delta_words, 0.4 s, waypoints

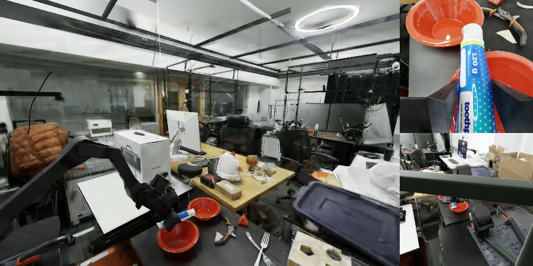R -105 509 639, 60 73 32, 47 1 -88, 35. Camera 595, 0 18 98, 100 0 0

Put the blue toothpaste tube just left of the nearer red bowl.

R left 129 up 5 ccw 13 close 5
